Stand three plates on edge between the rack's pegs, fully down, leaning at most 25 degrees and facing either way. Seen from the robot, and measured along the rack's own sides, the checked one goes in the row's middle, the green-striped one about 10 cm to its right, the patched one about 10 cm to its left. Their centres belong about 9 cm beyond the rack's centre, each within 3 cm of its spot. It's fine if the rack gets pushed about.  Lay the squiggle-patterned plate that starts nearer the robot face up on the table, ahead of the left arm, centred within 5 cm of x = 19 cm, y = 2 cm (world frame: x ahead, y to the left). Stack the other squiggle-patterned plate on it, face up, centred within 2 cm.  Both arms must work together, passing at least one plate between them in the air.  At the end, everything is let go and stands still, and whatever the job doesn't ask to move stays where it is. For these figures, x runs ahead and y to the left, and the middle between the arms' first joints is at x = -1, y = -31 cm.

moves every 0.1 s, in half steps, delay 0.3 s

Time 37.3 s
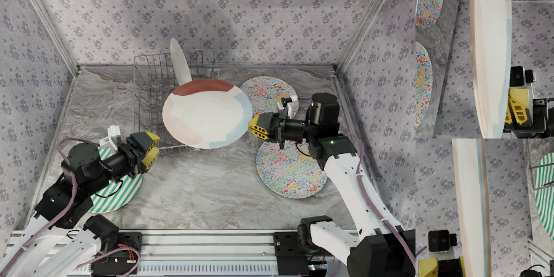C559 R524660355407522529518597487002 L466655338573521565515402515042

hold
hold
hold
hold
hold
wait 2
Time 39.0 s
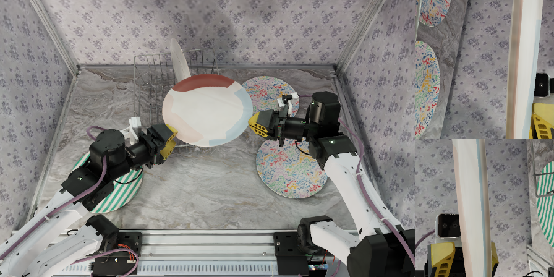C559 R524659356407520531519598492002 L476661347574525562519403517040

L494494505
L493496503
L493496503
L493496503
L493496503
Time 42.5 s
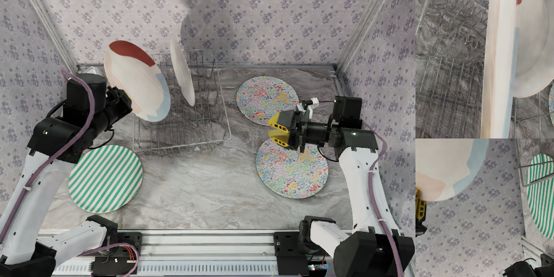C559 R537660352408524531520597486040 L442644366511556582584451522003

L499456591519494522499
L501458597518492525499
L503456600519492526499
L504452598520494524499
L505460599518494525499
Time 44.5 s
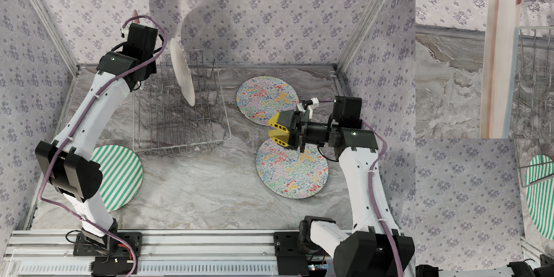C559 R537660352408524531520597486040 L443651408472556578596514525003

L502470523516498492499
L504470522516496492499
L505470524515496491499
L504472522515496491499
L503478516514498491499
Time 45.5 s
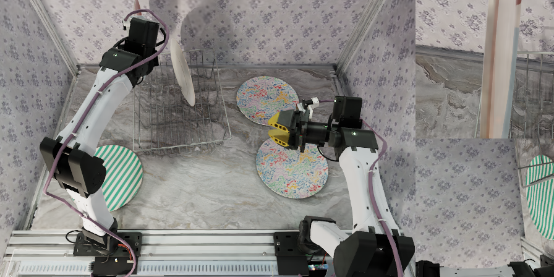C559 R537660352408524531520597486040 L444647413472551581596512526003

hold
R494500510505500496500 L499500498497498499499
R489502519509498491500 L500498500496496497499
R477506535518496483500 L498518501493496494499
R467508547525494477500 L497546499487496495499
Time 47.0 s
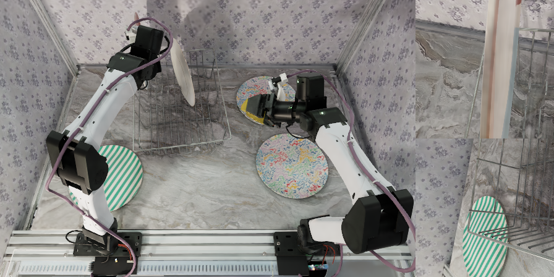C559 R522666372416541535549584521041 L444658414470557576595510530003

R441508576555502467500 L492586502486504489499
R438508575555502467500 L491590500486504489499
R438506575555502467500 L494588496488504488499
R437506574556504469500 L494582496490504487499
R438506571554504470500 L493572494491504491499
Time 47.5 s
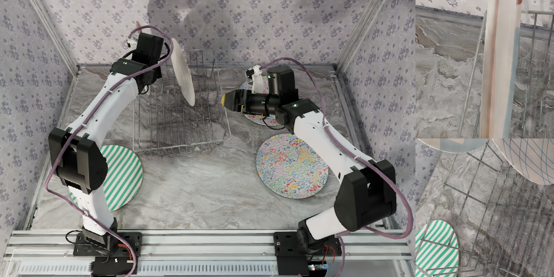C559 R510671384423546544563564543044 L443667415471561574595508530003

R441506567553504471500 L494558496494504492499
R448504564550504474500 L496546495495502494499
R453502560546506476500 L496540495496502495499
R461498549542506480500 L496530495496502495499
R465494543537504485500 L495526494496502495499
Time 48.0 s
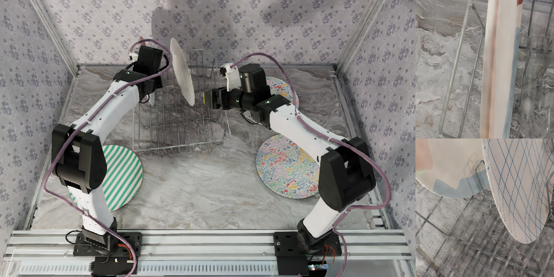C559 R497676395431547555572537558044 L443680415475565572596505529003

R476488529527504492500 L495532489492504497537
R485486520520504495500 L495542485488504497537
R488484512514502498500 L495550476482504500524
R488486508512502501500 L495564465472506502500
R487488506510502502500 L499554450472506502500
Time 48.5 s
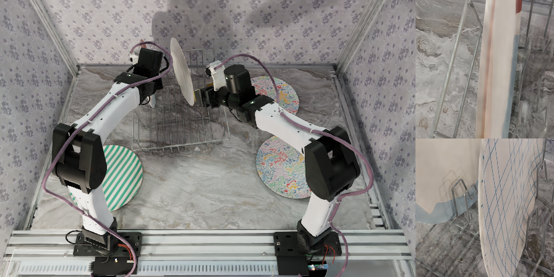C559 R492679402437545563576518563044 L443680416475563574596503529026

R486492504507502501500 L503542437470506503500
R488496503 L510520418473506504500
R493500503 L513496401475506503500
R497498504 L513486401478506504500
R501496502 L489476406485500501500
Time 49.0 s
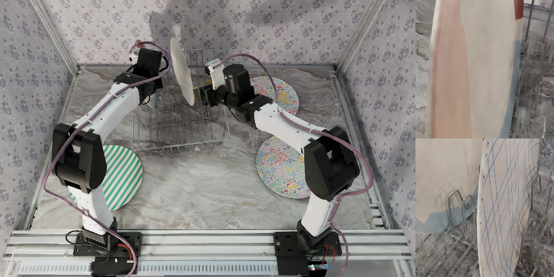C559 R491677403437542565576515563044 L443681416475563574595502530038

R500496500 L459480413488494499500
L443484416490490498500
L431488420492490497507
L418492428492488497507
L413496433492488497500
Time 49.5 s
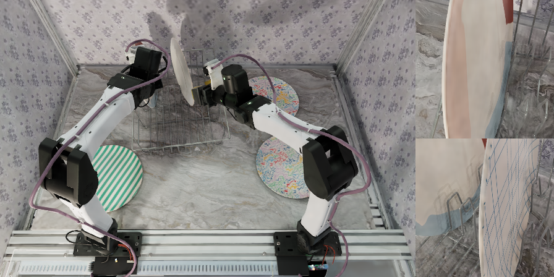C559 R491677404438542566576514563044 L445668407478560577595496530038

L441514446488494499500
L448514447490496498500
L448514447491498495500
L433504443497496493500
L454504453495500494500
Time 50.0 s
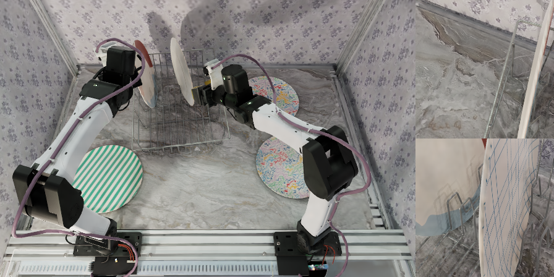C559 R491677404438542566576514563044 L431658399472553580591489539045

L461500454498502492508
L463504458498504492508
L452506454498502492500
L465510459497504493500
L479512466497508493500
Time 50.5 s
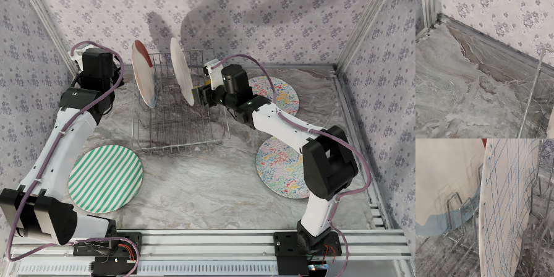C559 R491677404438542566576514563044 L420651394467548581587483546048

L488520470493510494500
L486528471491508495500
L489528472491510495500
L495528476491510495500
L499530478489512496500
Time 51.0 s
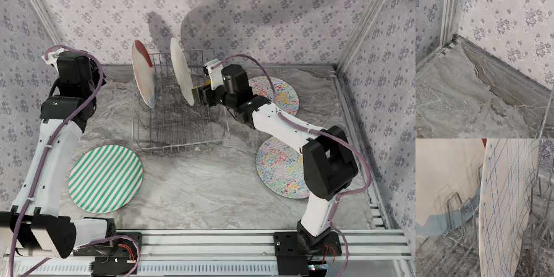C559 R491677404438542566576514563044 L409644388463542583583475550052

L502532481489512496500
L502534481488512497500
L502532481488512497500
L504532480488512497500
L508534483488512497500
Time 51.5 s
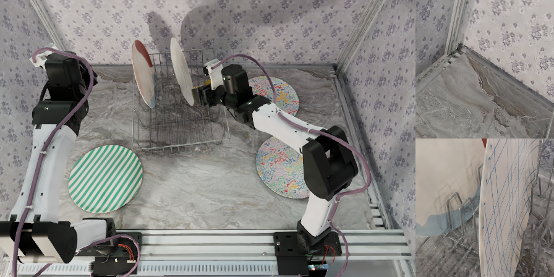C559 R491677404438542566576514563044 L405642386461539584581471551052

L512536483487514500500
L514540487486514498500
L514542487486514498500
L515542489484514499500
L515542489484514499500
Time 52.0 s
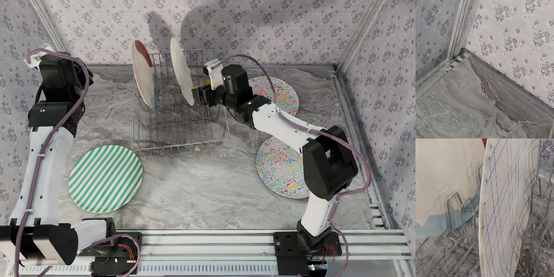C559 R491677404438542566576514563044 L403640385461538584580470551052

L515536489487512500500
L511530490487508500500
L507524492489506501500
L504516494493502499500
L501510497
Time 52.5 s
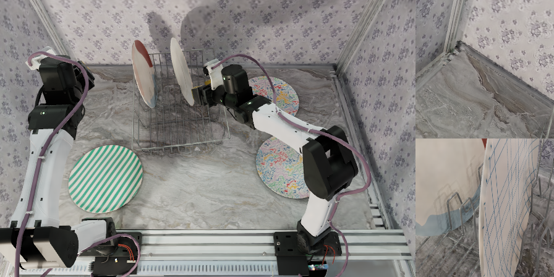C559 R491677404438542566576514563044 L404643385464539584582470549052

L498506496
hold
hold
hold
hold
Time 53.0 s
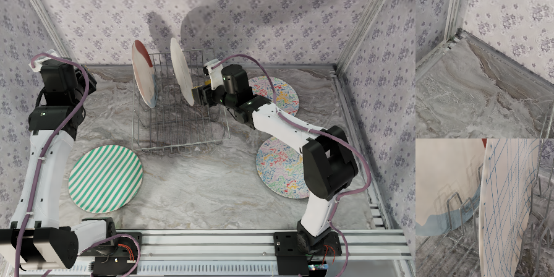C559 R491677404438542566576514563044 L405646383466543584583473548052

R488502508
R475506516498502501500
R460518532
R453544546
R462560547492504497490
R475558541494504496490
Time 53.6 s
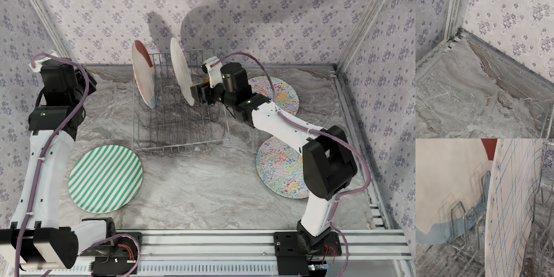C559 R488674405437539567576514564044 L405646383466543583583473548052

R486538527495504498460
R491520518498504501465
R495516513498504501486
R491514509
R491514509
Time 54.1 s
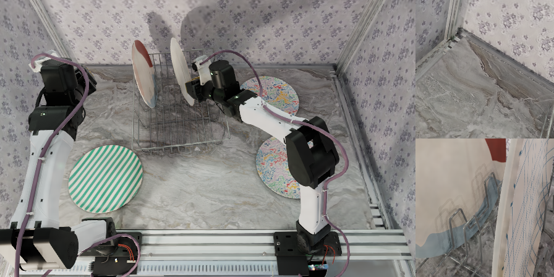C559 R482680411437542566576515564008 L405646383466543583583473548052

R493514508
R492498511504500503498
R490478511509500505498
R490454511515500508498
R492430511520500510498
R492404511524500513498
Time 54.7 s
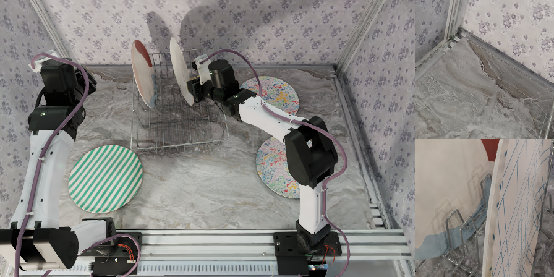C559 R482680412437542566576515563003 L405646383466543583583472548052

R494378510529500515498
R494354507533500518498
R498336505535502519498
R502350504534502517498
R506348499534502517498
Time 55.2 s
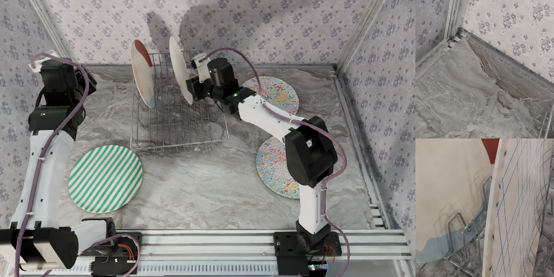C559 R481679412437542566576516563003 L405646383466543583583472548052

R511352490531502514498
R495362494527512511498
R477368498526522508498
R481384498524520509498
R479416503518524505498
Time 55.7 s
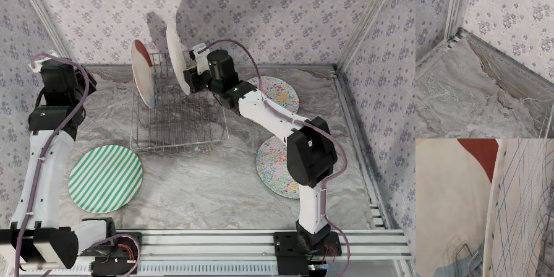C559 R480669413436535568576515564003 L405646383466543583583472548052

R488460517507528501498
R490478525504530498498
R499486521503524501498
R501482515503522501498
R501472513506520504498
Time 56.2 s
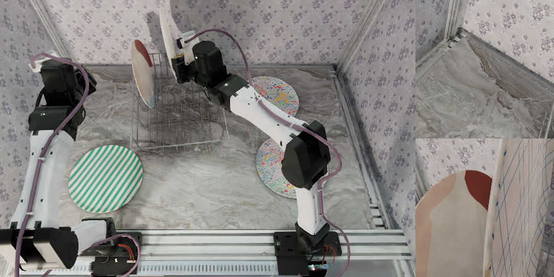C559 R472654412442528577581510558003 L405646383466543583583472548052

R498460514509520505498
R495460513510520506498
R494462511509520505498
R495466513507520506498
R503470512506516504498
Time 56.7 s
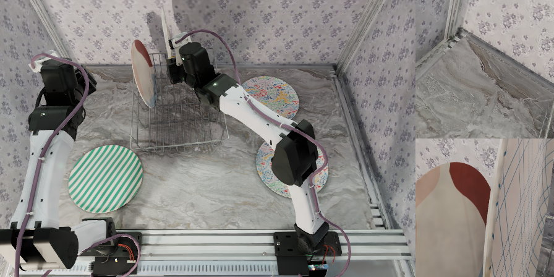C559 R469656414451532581586508550003 L405646383466543583583472548052

R510472511506512504498
R515472508507510506498
R513470509507508506498
R511468510508508507498
R511468508510508506498
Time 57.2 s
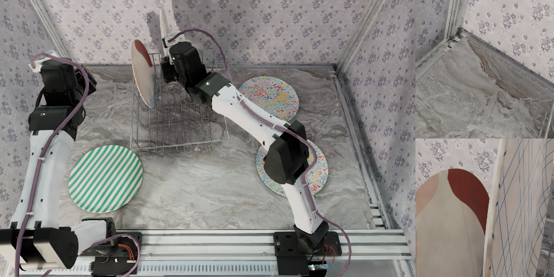C559 R467656414455533583589507545003 L405646383466543583583472548052

R509468509510506506498
R508472507508504507498
R503472505508502507498
R502474504507502506498
R501478502505500506498
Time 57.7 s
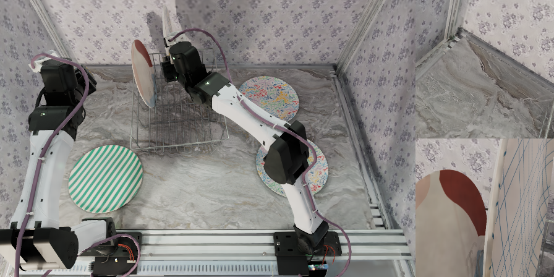C559 R468655415458533585590507543003 L405646383466543583583472548052

R503482501
R502488499
R501494497
R500496496
R500496496
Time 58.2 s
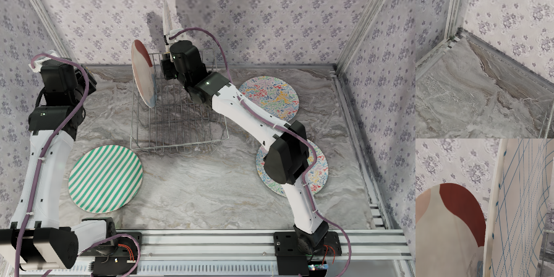C559 R468653415458529586590508542003 L405646383466543583583472548052

R500496496
R500498496
R500498496
R500498496
R501498497
R500498496
R500498496
R501498497
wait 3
R501498497
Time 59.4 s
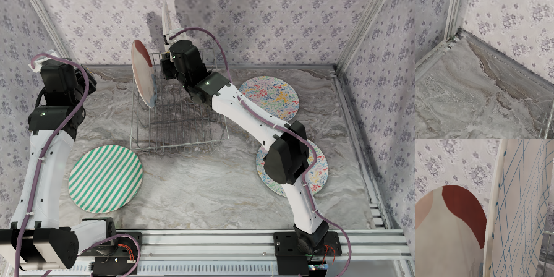C559 R467653415457529586590508542003 L405646383466543583583472548052

R501502497498500501498
R501506497497500504498
R502526499491500504498
R501544502486500504498
R499556503486500502498
R500566504483500501498
R502560508487502500498
R502548510489502501498
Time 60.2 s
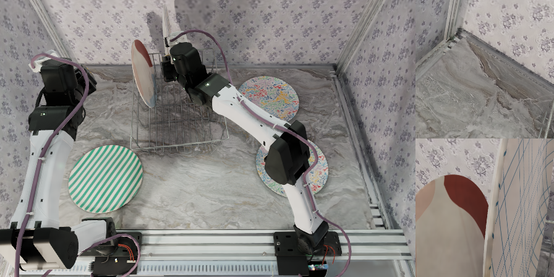C559 R467655415456531584590511543003 L405646383466543583583472548052

R504544514491502500498
R504548514490502498498
R505552515490502498498
R506556517489504496498
R504568518487504495498
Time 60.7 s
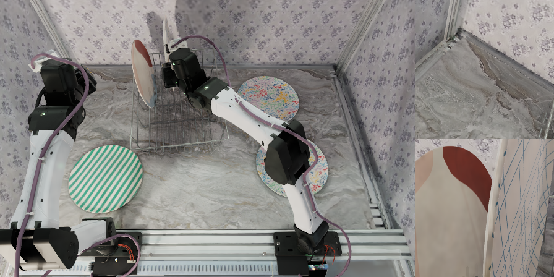C559 R466663414455537581589515542003 L405646383466543583583472548052

R502578519486504493498
R503596521484502490498
R503616521483502488498
R503632521481502487498
R503646521480504485498
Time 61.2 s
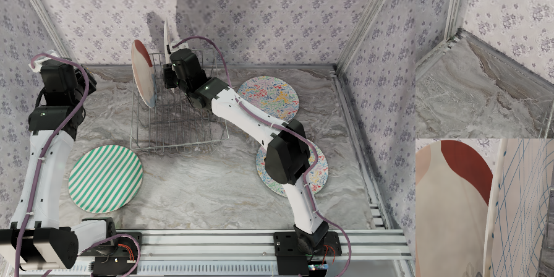C559 R467664414455538581589518542003 L405646383466543583583472548052

R506642517479504483498
R508634521482504484498
R508626523486504484498
R509616524489506485498
R510614526491506485498
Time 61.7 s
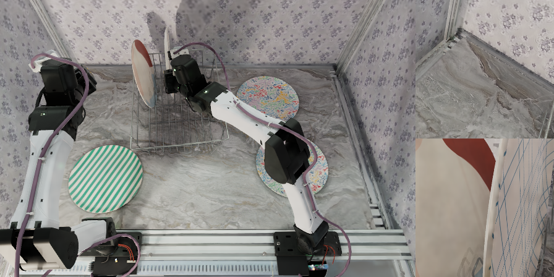C559 R466672413454541578589520542003 L405646383466543583583472548052

R510604526491506486498
R512596525491506486498
R513602523488506484536
R516614519484506481536
R519628513480506476524
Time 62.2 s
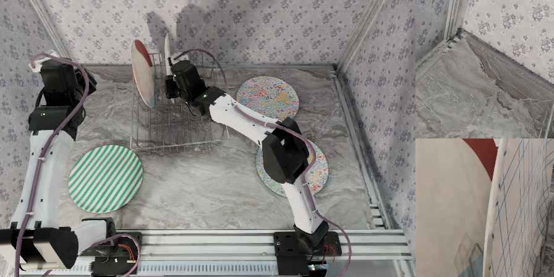C559 R466677413453543577589520542003 L405646383466543583583472548052

R522646505476504472500
R520646504475504470500
R520644504476504472500
R526630490476504472500
R533622476476504472500
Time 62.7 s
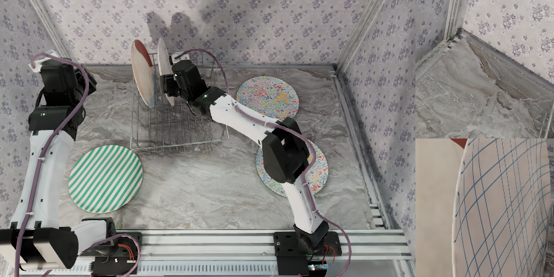C559 R466677414453541578588521542037 L405646383466543583583472548052

R546596452476504473500
R554544432483504479500
R543498418480508494500
R527480412474512506500
R510510427470510503500
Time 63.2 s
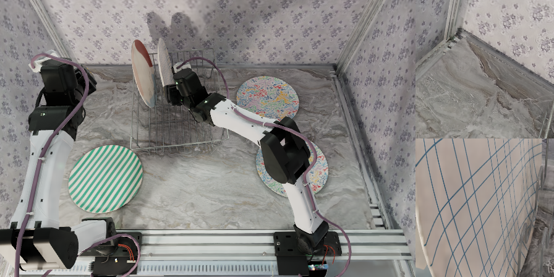C559 R470687410456549575590518540037 L405646383466543583583472548052

R502568420458510495496
R500610416450512488500
R499622408445512486500
R496610398448512489500
R498592397452514492500
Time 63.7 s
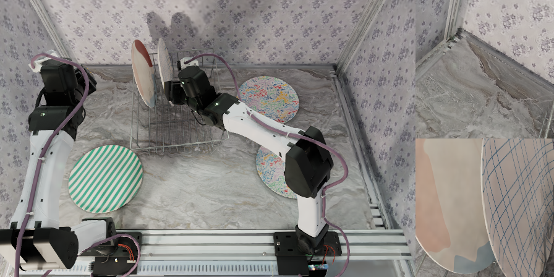C559 R471670398451544575587533538035 L405646383466543583583472548052

R501586400455516493500
R502588402454516491494
R503596403455516488494
R504602405455516488500
R504608405456516487500
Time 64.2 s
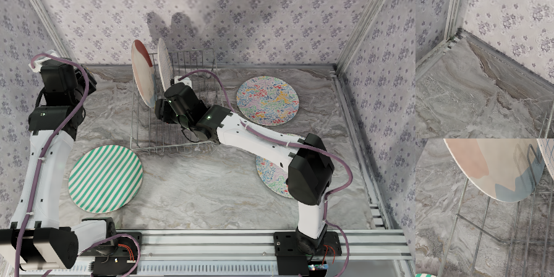C559 R464675380447554565583547528033 L405646383466543583583472548052

R504608405456516487500
R504604410458516486500
R503606412459516488495
R502608415459516488495
R502614415461516487500
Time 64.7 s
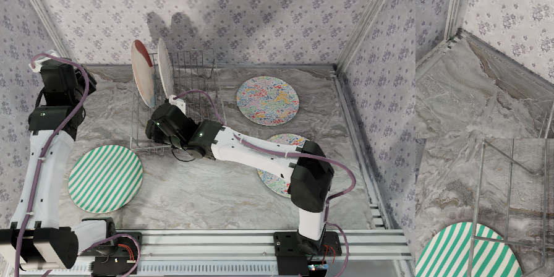C559 R457680363443561555579560515028 L405646383466543583583472548052

R497614418461516487500
R493620419462516489500
R491624425462516489500
R487640431462516489500
R485650434463514487500
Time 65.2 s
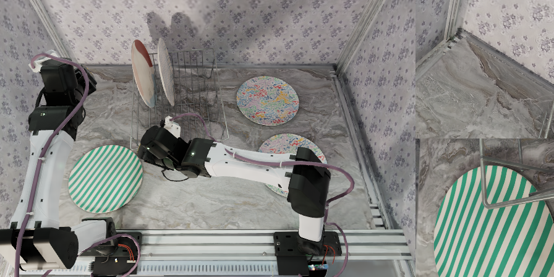C559 R452685347440565547573568499024 L405646383466543583583472548052

R494644454471510481500
R497648455472510478500
R504634465476508476500
R503638468476508478500
R503644470476506476500
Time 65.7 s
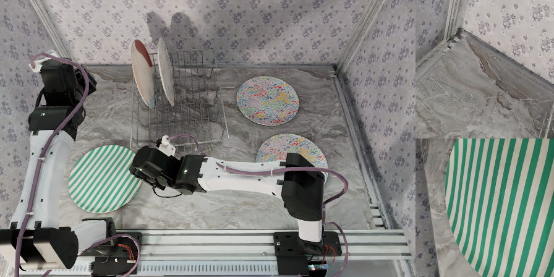C559 R446692336436566540566574484024 L405646383466543583583472548052

R507648472476506473500
R510646473478506473500
R514638473480504472500
R517632474483504473500
R518630476485502472500
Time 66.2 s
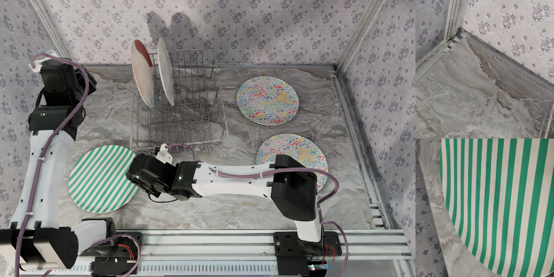C559 R442697333434566537561575475024 L405646383466543583583472548052

R518632478484502470500
R518634478486502469500
R521634479485502467500
R524626480487500468500
R526622481489500468500
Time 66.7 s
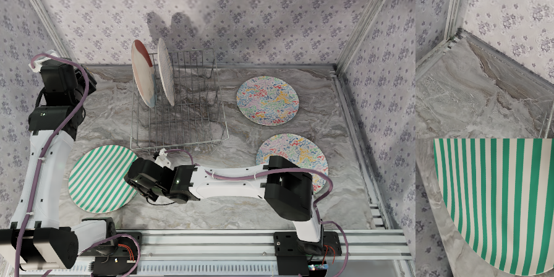C559 R440701331433565535557576469024 L405646383466543583583472548052

R529618482491498467500
R529618482490498465500
R531620481490498465500
R532620483492498464500
R530612484493498466500
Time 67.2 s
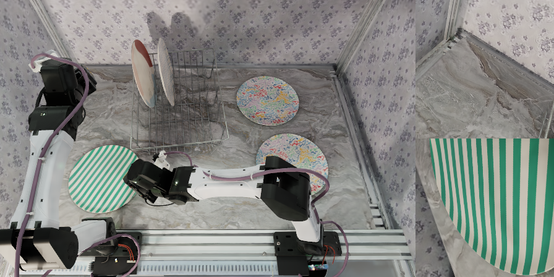C559 R439702330432565534556576467024 L405646383466543583583472548052

R530588488494500472500
R525554493495500480500
R519526498497500488500
R509508500499500494500
R504504500
